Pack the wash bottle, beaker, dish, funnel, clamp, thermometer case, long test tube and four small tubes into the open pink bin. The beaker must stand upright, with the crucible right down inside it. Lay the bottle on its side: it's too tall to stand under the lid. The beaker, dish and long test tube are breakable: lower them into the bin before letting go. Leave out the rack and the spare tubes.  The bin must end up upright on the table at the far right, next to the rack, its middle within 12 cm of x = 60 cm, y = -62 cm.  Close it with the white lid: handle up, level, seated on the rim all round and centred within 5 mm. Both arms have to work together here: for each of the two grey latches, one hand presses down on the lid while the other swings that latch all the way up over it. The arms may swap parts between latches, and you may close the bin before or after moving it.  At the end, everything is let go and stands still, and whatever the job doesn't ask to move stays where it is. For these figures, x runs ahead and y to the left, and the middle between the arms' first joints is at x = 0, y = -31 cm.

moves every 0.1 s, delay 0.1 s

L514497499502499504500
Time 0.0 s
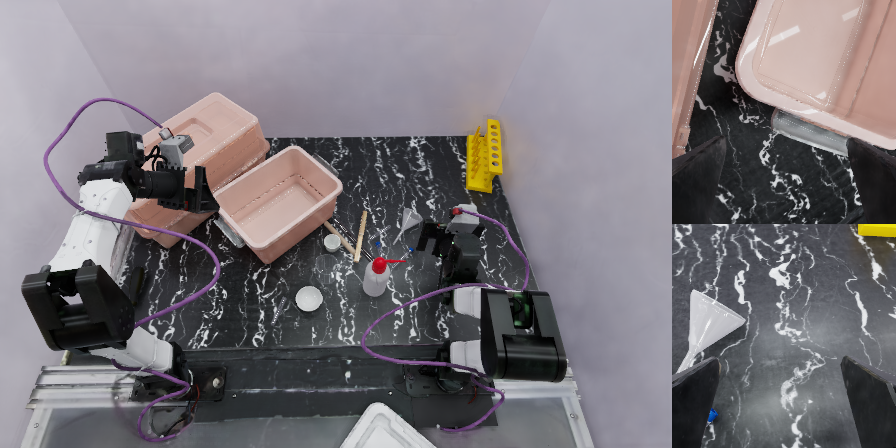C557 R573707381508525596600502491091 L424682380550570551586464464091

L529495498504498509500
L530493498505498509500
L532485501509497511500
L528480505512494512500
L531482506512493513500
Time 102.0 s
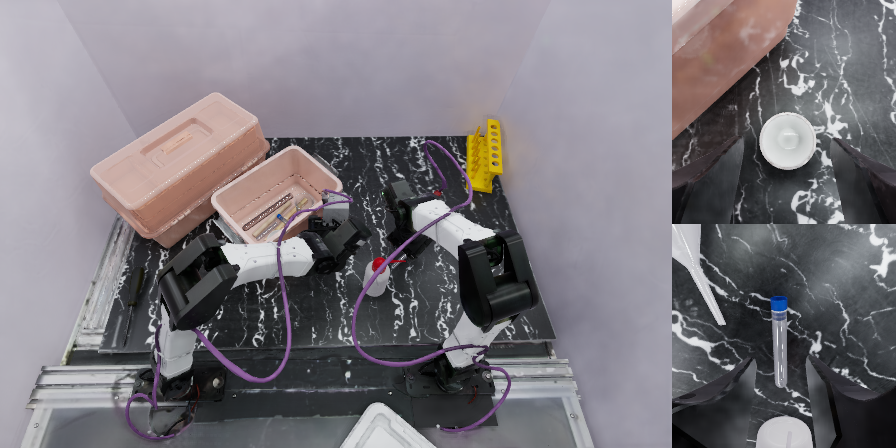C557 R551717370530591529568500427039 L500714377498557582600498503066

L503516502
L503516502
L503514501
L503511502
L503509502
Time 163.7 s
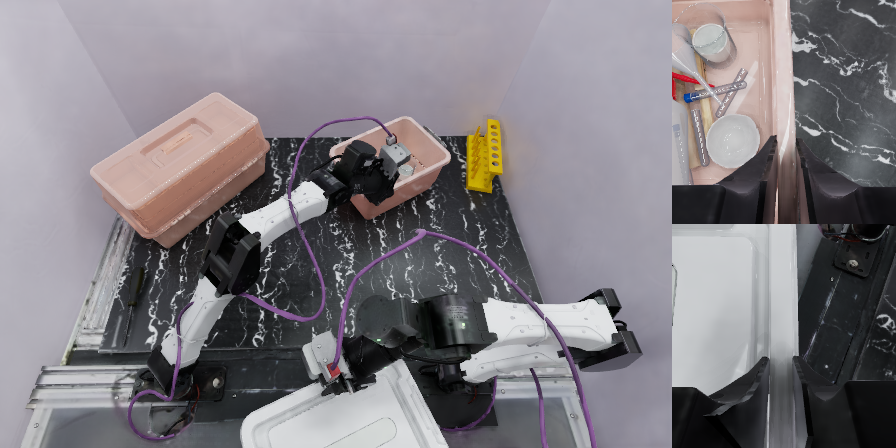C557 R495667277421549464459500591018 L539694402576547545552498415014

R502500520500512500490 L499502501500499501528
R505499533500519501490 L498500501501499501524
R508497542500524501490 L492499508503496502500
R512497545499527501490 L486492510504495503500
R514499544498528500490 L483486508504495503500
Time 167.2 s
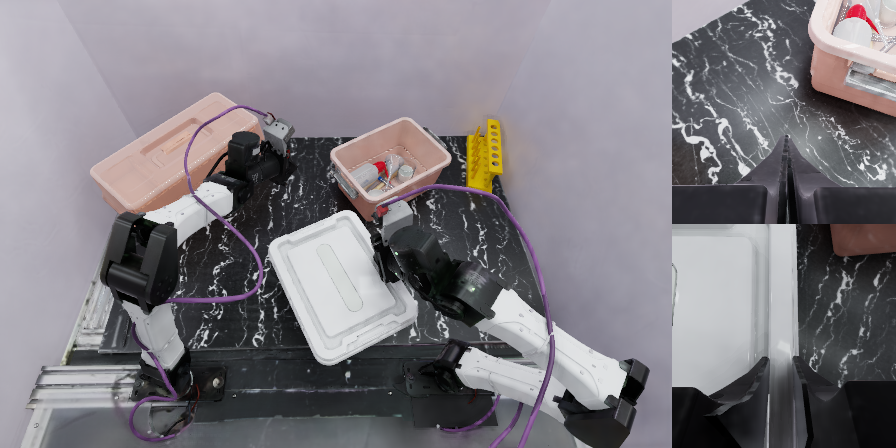C557 R525672346466554577591497542018 L475688416558535574580492441000

R513480547507531505490 L482478516511492500500
R512478549508532505490 L481479515510492501500
R512479550508532505490 L481483514508492501500
R512479551508533504490 L481485513507492502500
R515480551508533503490 L482486512506493502500
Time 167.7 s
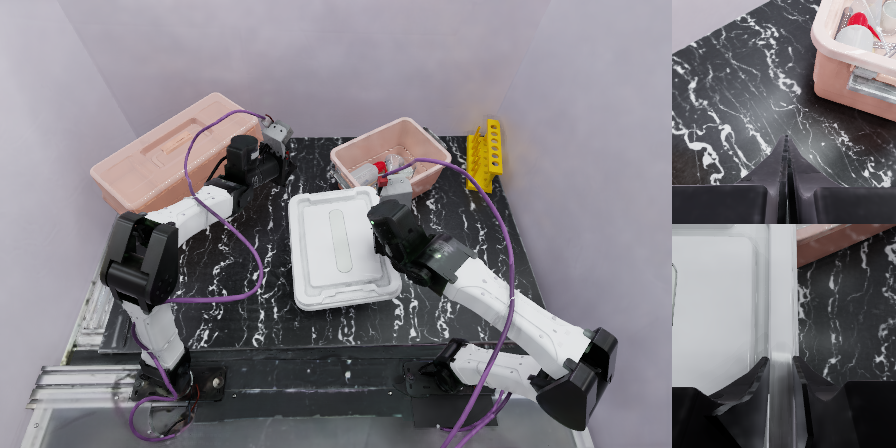C557 R529673362494554584599495511018 L475687417558531575581493441000

R518480550509534503490 L485488508505494502500
R521481549509533502490 L491489505504496502500
R524482548508534501490 L496490502503498501500
R528484546507534500490 L499493500
R530486543506533499490 L501497499
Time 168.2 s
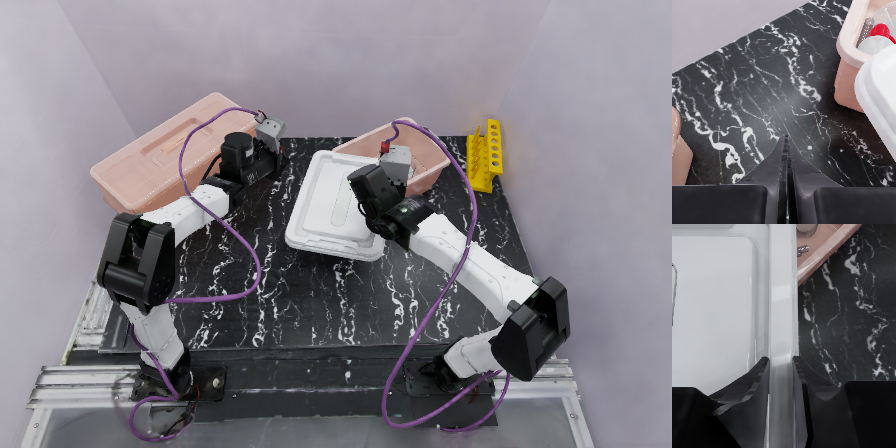C557 R532672381523551583597497476018 L471684420553528580584496446000

R526489527505525498490
R529489524504525497490 L502501499
R531488525503526497490 L502501499
R526486522503522497490 L502501499
R531490523503524496490 L502501499
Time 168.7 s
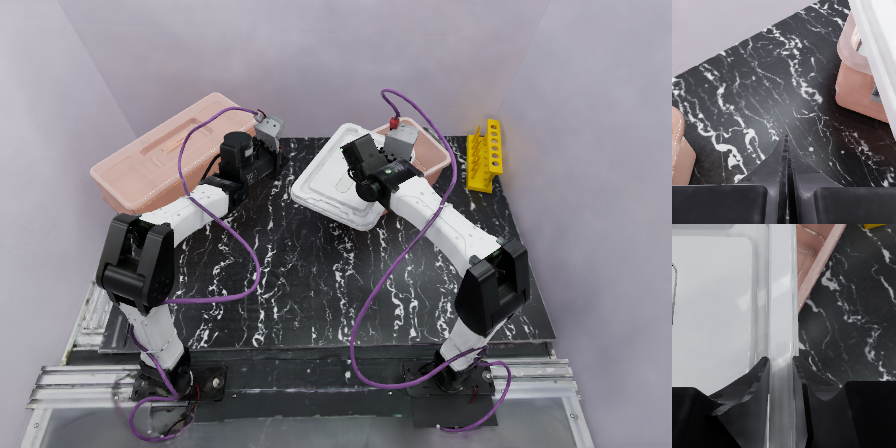C557 R537671396544550574587499450018 L471683420553528580584497446000

R535493520501525494490 L502501499
R536489523502527494490
R537491524502527494490
R539493515500525493490
R536492509499522492490
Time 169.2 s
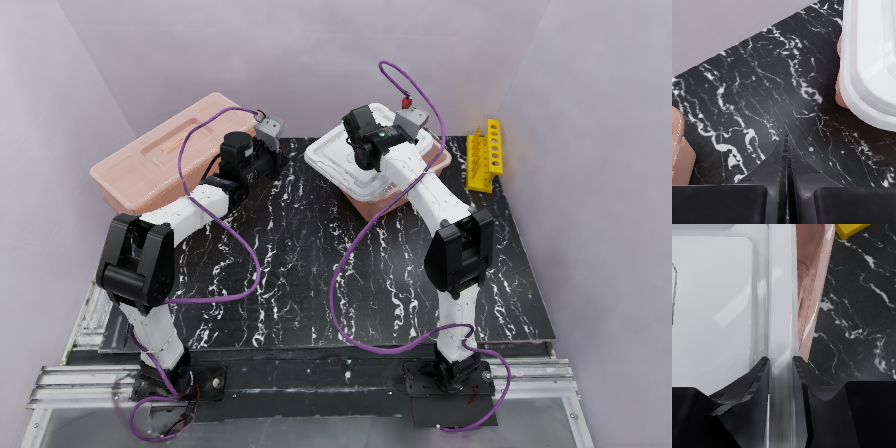C557 R544672409561551561571500429018 L471683420553528580584497446000

R529490499499516492490
R523495495499513491490
R520500492498511491490
R517499496500510491490
R514501496500508492490
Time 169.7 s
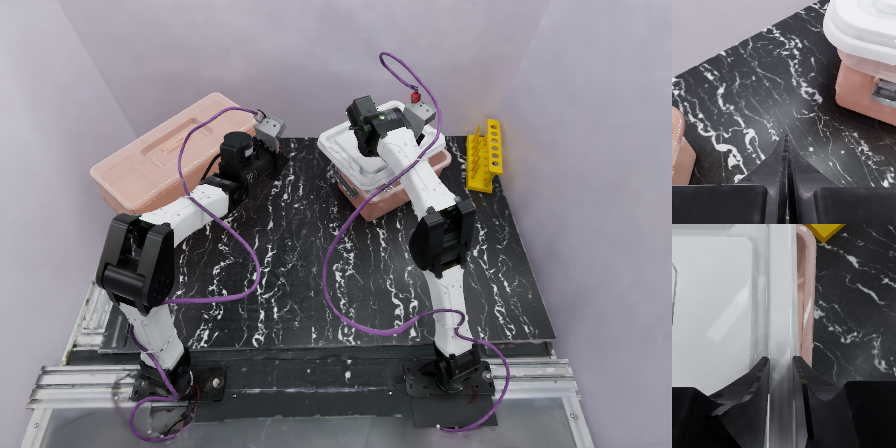C557 R549674414569551551560499420018 L471683420553528580584497446000

R513500493500506491490
R512496492501505492490
R511497493501505492490
R510498493501504492490
R510497494502504492490
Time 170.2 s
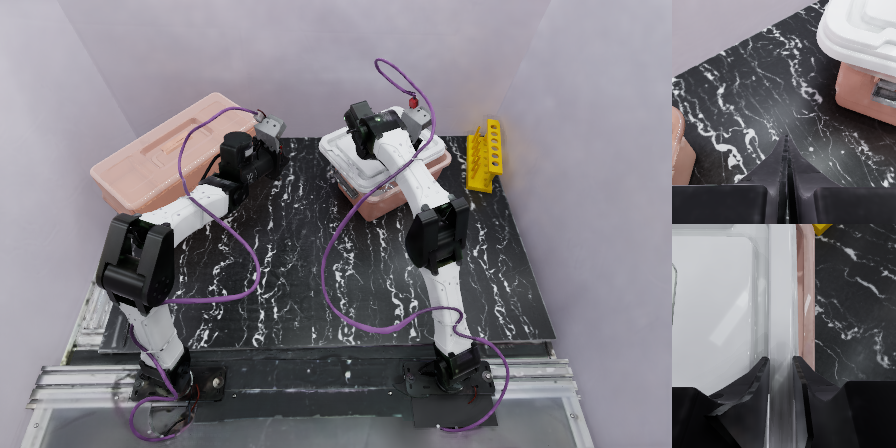C557 R549678414571552548557498418018 L471683420553528580584497446000

R511496494501504492490
R511490495502504492490
R510487495502503492490
R511487494502503492490
R511487494502503492490
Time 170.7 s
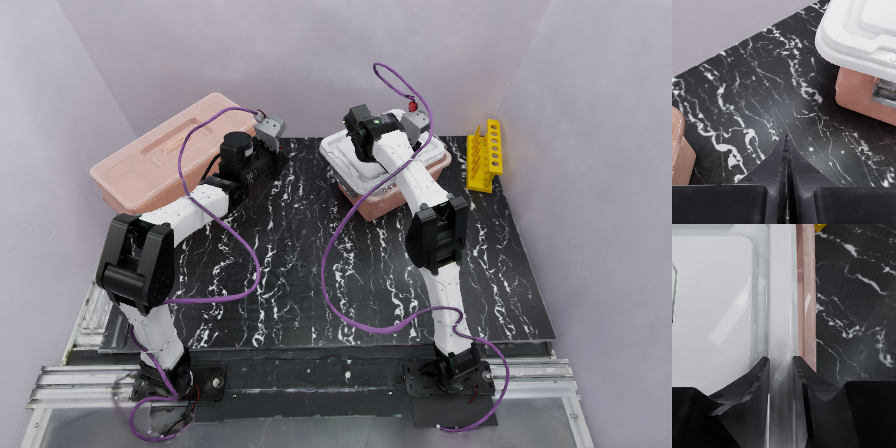C557 R549680414572552547556497417018 L471683420553528580584497446000

R511487494502503492490
R510488494501502492490
R508489495501502493490
R506491496501501495490
R503493497
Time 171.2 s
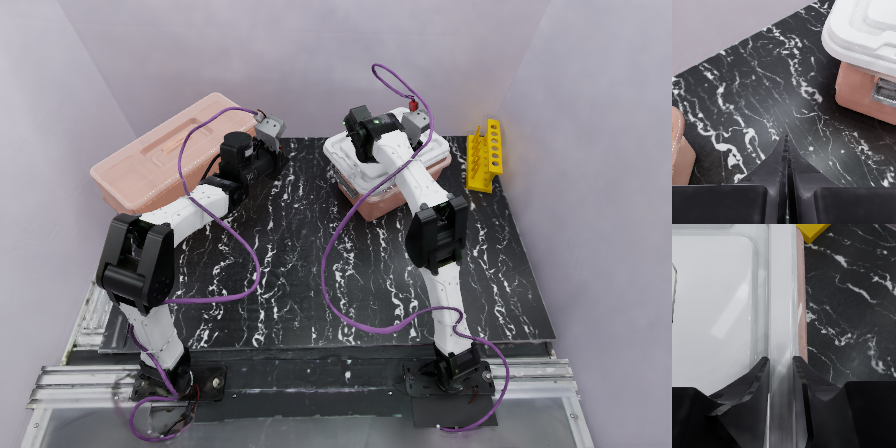C557 R552678413575547546554495416018 L471684420553528580584497446000

R501495499
R499497499
R499497499
R498498499
R498497499
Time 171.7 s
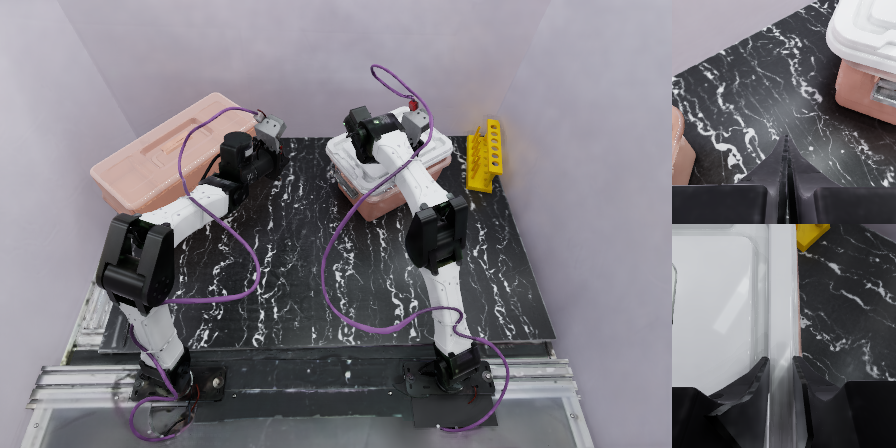C557 R552678413577545545553494416018 L471684420553528580584497446000

R498497499
R498497499
R498497499
R499498500
hold
R499502501
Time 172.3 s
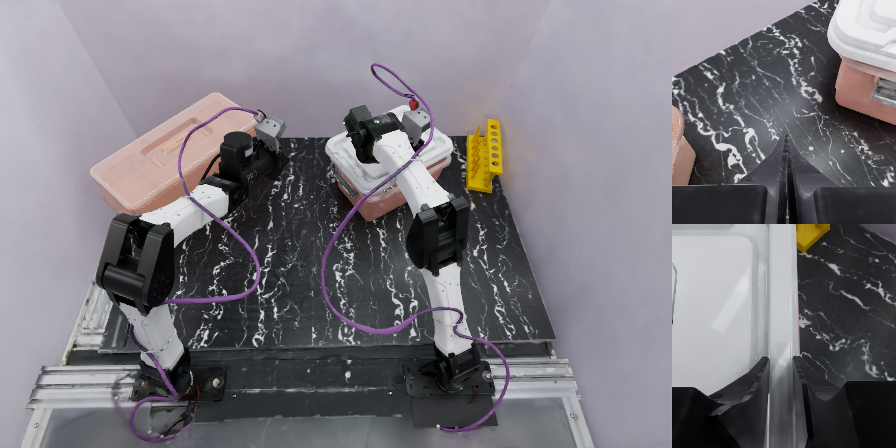C557 R552677412577545546554495416018 L471684420553528580584497446000

R499502501
R499502501
R499502501
R499502501
R499506501500501500490
R498510501
R498514500500502499490
R498517500501502498490
R498517501501501498490
R499516502502501497490
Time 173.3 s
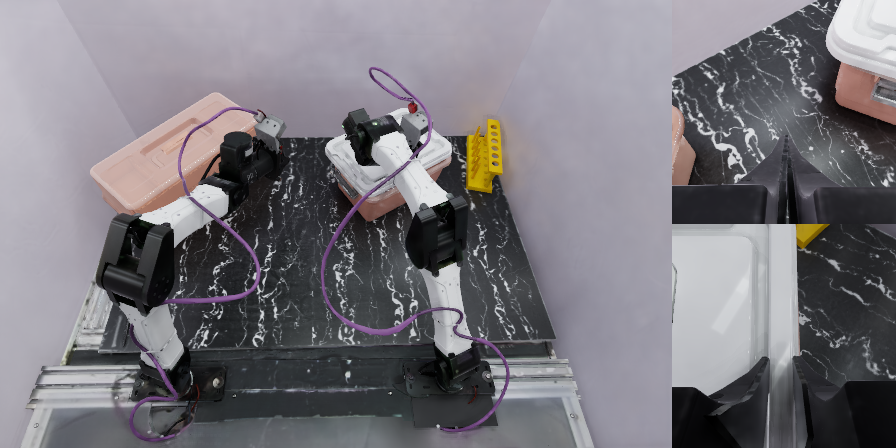C557 R552680412577545545553494415018 L471684420553528580584497446000

R500509503503501497490
R501505501502501497490
R502504500500501497490
R503505499500501497490
R503505498500501497490
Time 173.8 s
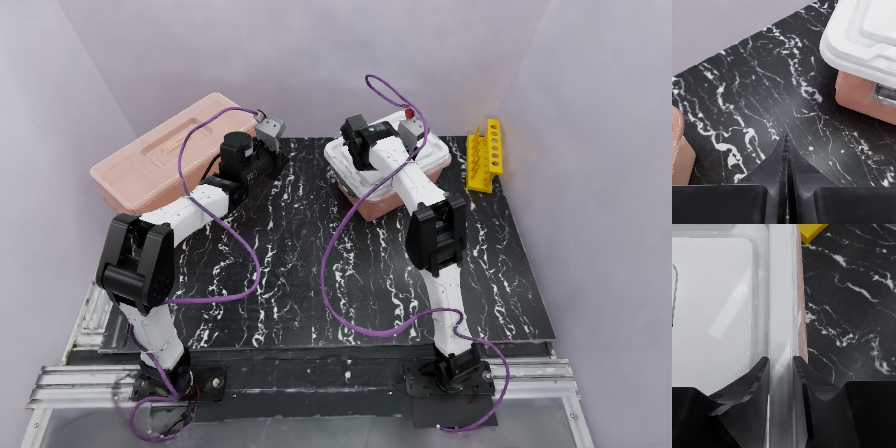C557 R551682412577544546553496415018 L471684420553528580584497446000

R504505496
R505505495
R506506494
R506506493
R507506492498500498490
